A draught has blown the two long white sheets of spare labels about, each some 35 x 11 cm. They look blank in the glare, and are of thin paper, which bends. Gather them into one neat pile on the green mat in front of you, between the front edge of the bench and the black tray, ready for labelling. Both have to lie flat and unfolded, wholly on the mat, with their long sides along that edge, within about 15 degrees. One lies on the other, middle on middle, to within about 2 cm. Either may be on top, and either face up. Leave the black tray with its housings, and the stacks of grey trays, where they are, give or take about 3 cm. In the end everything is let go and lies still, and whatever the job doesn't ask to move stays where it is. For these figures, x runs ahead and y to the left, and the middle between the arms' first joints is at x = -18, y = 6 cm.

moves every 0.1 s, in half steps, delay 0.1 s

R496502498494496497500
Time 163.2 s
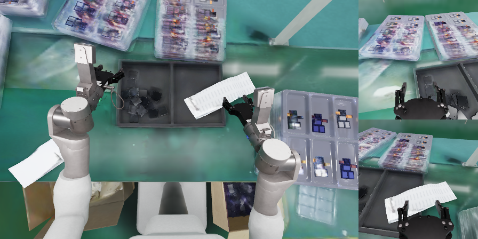C580 R558649300488559580599502514070e573641174 L442649328510560580599503485071e423638201

R492502497490492495500
R490498499487488493492
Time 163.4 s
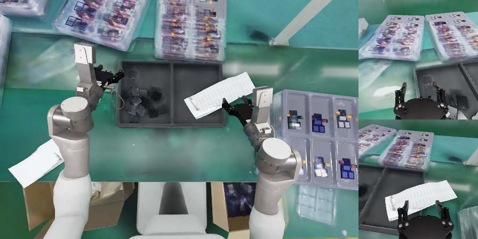C580 R558650299487562577599501516070e575641176 L442649328510560580599503485071e423638201

R490500497485486491492
R492500495481486488489
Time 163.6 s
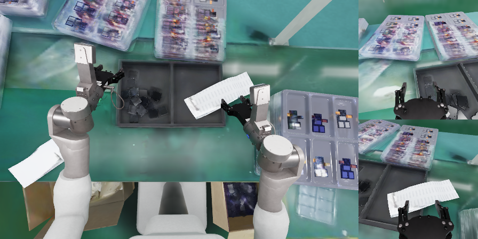C580 R556650299484565574598501520066e580639179 L442649328510560580599503485071e423638201

R493506489475482484493e676396588
R491512483464474477487e671364618
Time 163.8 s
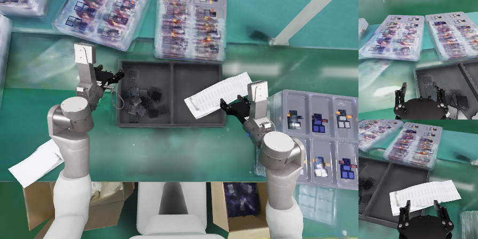C580 R553649299482568571597501524060e592634184 L442649328510560580599503485071e423638201

R494516480455468472490e650334642
R496518482449466466484e620312659
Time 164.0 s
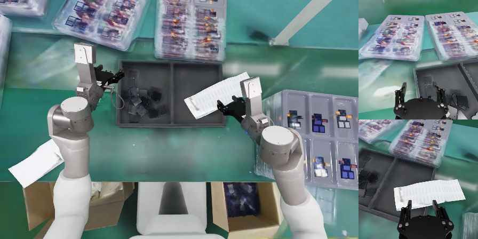C580 R549650297478575562594500533052e603625193 L442649328510560580599503485071e423638201

R505516486447466464488e578298662
R480534502463478471485e515370635
